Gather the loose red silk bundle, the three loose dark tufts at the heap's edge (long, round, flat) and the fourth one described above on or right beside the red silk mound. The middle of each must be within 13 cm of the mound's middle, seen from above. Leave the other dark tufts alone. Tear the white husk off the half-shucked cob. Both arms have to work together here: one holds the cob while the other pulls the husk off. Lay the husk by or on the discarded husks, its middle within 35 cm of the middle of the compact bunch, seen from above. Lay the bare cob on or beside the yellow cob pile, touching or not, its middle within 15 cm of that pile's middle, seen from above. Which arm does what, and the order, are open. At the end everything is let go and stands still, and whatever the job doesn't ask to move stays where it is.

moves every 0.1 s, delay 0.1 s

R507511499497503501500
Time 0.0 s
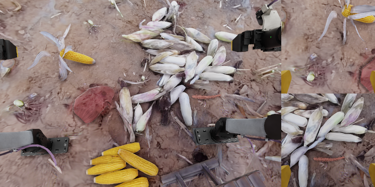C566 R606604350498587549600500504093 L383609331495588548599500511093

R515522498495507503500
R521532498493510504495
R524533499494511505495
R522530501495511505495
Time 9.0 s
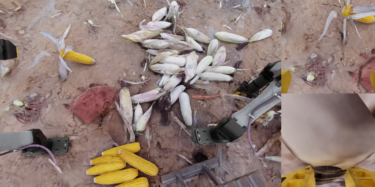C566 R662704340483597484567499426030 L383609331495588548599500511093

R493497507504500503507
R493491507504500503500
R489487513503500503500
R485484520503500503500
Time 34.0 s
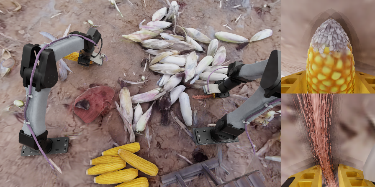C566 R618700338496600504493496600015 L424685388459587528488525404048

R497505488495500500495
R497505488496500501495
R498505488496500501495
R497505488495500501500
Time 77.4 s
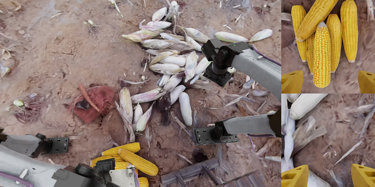C566 R598652340537592514568483429048 L484651236518598503518499402063

R454507482492490510500 L499503500
R454511480492490510500 L500502499
R456515477492491509505 L500502499
R458519475493491509505 L500502499
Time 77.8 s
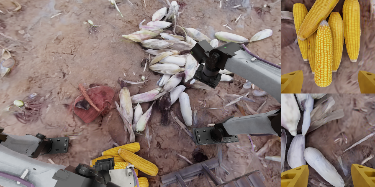C566 R584652337527595516579488440049 L483652237517598504518501402063

R461525472494492509500 L500502499
R463529470494493509500
R465528471496494509500
R465527472497495510500
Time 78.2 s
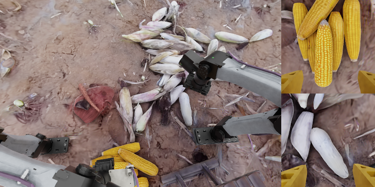C566 R573658330520597515587489451053 L483652237517598504518501402063

R466527472498495510500
R467528471497495510500
R468529471497495510500
R469529471497495510500
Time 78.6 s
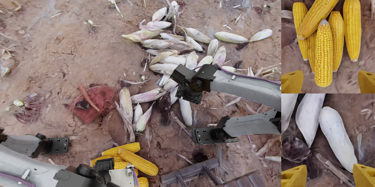C566 R564666321513598515592494460053 L483652237517599504518501402063

R469529470497495510505
R469529470497495510505
R476522478497498508500
R479522480496498506500
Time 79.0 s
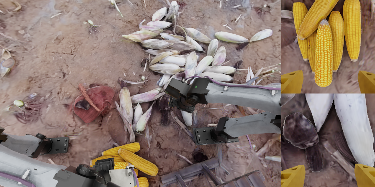C566 R556673313503599516595502469057 L483652237517599504518501402063

R481522481496498505500
R483524478495497504500
R488520480495498503500
R490518483495499502500
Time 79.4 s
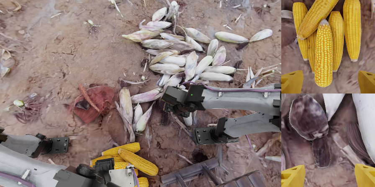C566 R551678310498599517596507474057 L483652237517599504518501402063

R491516484495499502500
R493517483495499501500
R495516484495499501500
R495516484495499500500
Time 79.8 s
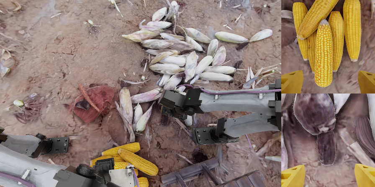C566 R548680307494598516597510476057 L483652237517599504518501402063

R496516485495500500500
R496516484495499500500
R498514485495500500500
R499512487495500499500
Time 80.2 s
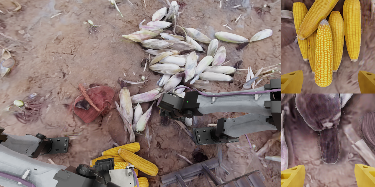C566 R546682306492598516597511478057 L483652237517599504518501402063

R501511489495501499500
R503511490495501498500
R503510490495500498500
R504511489495500498500
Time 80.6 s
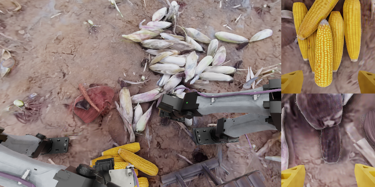C566 R545682305492598516597512478057 L483652237517599504518501402063

R503509490496500498500
R502505493497500499500
R500502497
hold
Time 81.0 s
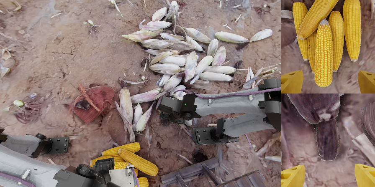C566 R546685303493599512597510478057 L483652237517599504518501402063

hold
hold
hold
R501508504500498500500
R500515507500496500500
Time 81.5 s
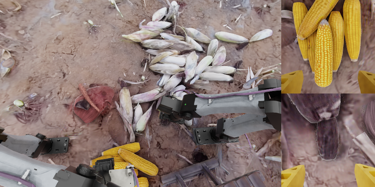C566 R546685303493599512597510477057 L483652237517599504518501402063

R499520508500496500500
R496520509501497501500
R493519509502497503500
R492518508502497503500
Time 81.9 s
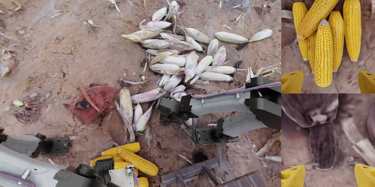C566 R547691303495599511597507478057 L483652237517599504518501402063

R493516508502498503500
R493513508501498503500
R494510508501498503500
R494509507501498502500
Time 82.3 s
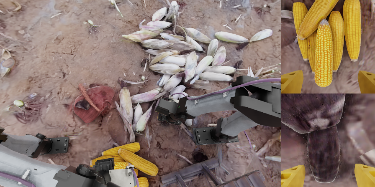C566 R546697304494599511597509479057 L483652237517599504518501402063

R496508506
R497508505
R499507504
R499509504
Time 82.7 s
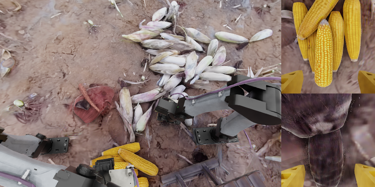C566 R545699305493599511597509479057 L483652237517599504518501402063

R499509504
R499510504
R499511504
R499511504
R499511504501498501495
R499511504501498501495
R499508504501498501494
R498508504501499501494
R498508504501499501494
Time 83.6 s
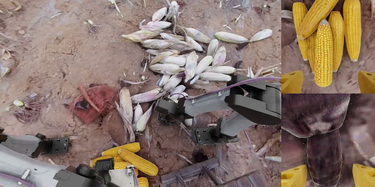C566 R546699304494599511598509480051 L483652237517599504518501402063

R498506504501499501494
R498506504501499501494
R499503504501499501494
R499503505501499501494
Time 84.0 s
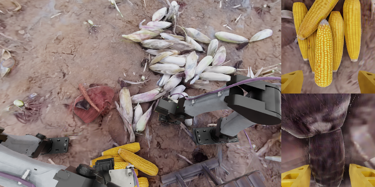C566 R545699304493599511598509480042 L483652237517599504518501402063

R499503504501499501494
R500502503501499500494
R501502503501499500494
R501502503500499500494
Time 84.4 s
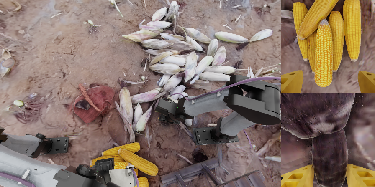C566 R545700305492599511597510480034 L483652237517599504518501402063

R502502503500499499494
R502501502500499499494
R501501502501499499495
R501501502501499499495
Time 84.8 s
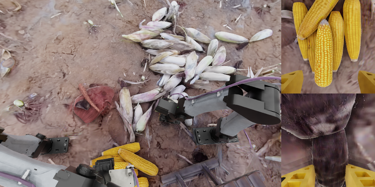C566 R545700305492599511597510480031 L483652237517599504518501402063

R501495502501499499507
R501488502
R500478498
R498468493
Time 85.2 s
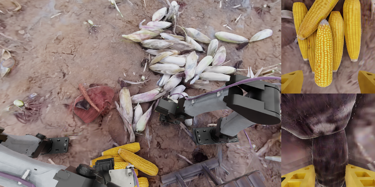C566 R545699305492599511598510480031 L483652237517599504518501402063

R496453489
R494444488
R494439489
R497440492500503498500
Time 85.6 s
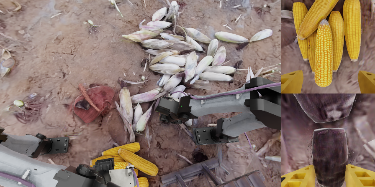C566 R542688302489599511598513483031 L483652237517599504518501402063

R500446495500503496500
R502452496500503496500
R506466496501502496500
R508477496501502497500
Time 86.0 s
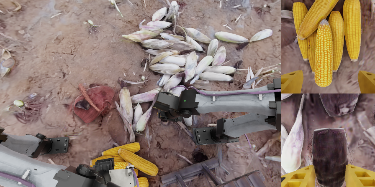C566 R539674302490599511598512482031 L483652237517599504518501402063

R508484497
R504486498
R501485499
R499485500502501502500
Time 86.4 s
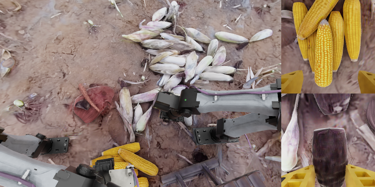C566 R541673301493599510598508481031 L483652237517599504518501402063

R499486500502501502500
R499491501
R500497500
hold
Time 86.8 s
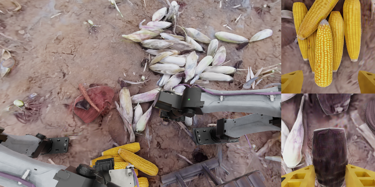C566 R541670301492599512598511481031 L483652237517599504518501402063

hold
hold
hold
R487496504501497502500
R476493508502494503500
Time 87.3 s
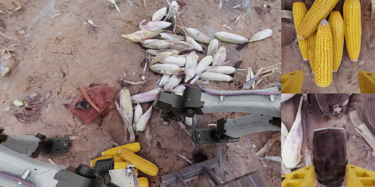C566 R541669301492599512597510480031 L483652237517599504518501402063

R465490511504491504500
R463493513504488504500
R461494513505486504500
R459493514505485505500
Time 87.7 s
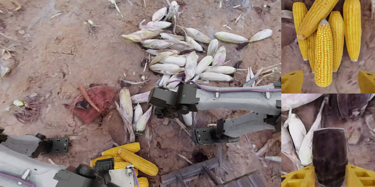C566 R532665304487598514598515486031 L483652237517599504518501402063

R456493515505485506500
R454493516506485506500
R453495517506485507500
R453496517506485507500
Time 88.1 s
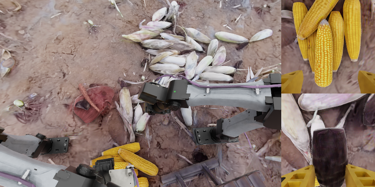C566 R520661307481597516598520498031 L483652237517599504518501402063

R453497518505485507500
R452496518505485507500
R450497518505485508500
R451498518505486508500
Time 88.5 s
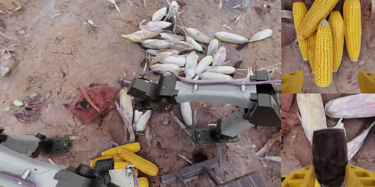C566 R507659310474595518596524512031 L483652237517599504518501402063

R451500518504486508500
R450501518504485509500
R449501518504485509500
R449502518504485509500
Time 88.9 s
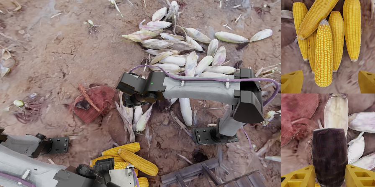C566 R494657314467593519593528524031 L483652237517599504518501402063

R447502518504485509500
R448503518504484509500
R448503518504484510500
R449504518504484510500
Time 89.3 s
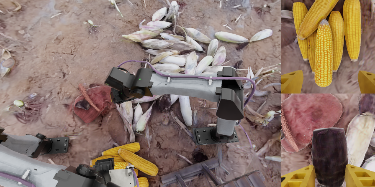C566 R480656318460590518588532536031 L483652237517599504518501402063

R448504518504485510500
R448503518504485510500
R448505518504485509500
R449508518504485509500
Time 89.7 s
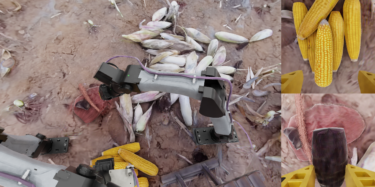C566 R466655321452586517581536546031 L483652237517599504518501402063

R455516516503487507500
R465523513502488505500
R473526510501490503500
R479526509500492502500
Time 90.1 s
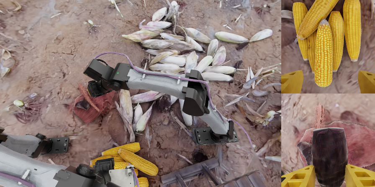C566 R454657325446582516574538555031 L483652237517599504518501402063

R483524508500494502500
R486522507499495502500
R488522507499496502500
R489519507499496502500
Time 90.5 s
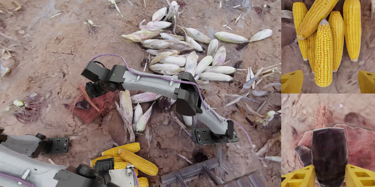C566 R450661325445582515573538557031 L483652237517599504518501402063

R490519507499496502500
R489518507499496503500
R488519507499496503500
R488519507499496502500
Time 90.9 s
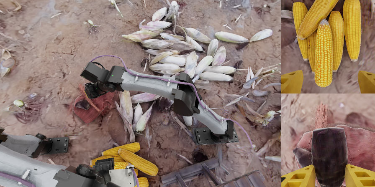C566 R449663326445583514573538557031 L483652237517599504518501402063

R489517508500497503500
R492514506500497502500
R494513506500497502518
R494513506499497502518
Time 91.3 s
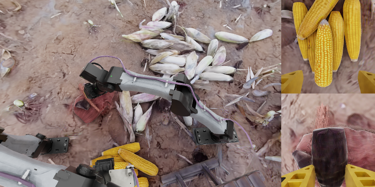C566 R448664326445582514572539557034 L483652237517599504518501402063

R494513505499496502511
R494512505499497502500
R494507505500498503500
R494499503501499503500
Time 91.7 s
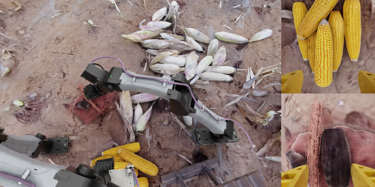C566 R448668327446583512572538558048 L483652237517599504518501402063

R494495501501499503500
R497497499
R498498499
hold
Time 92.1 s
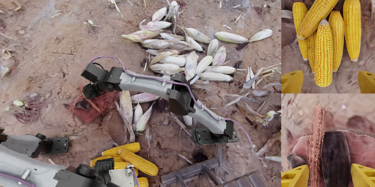C566 R446668328443581512570540559048 L483652237517599504518501402063

hold
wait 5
R505486499
R509471498
R520464503501497500500
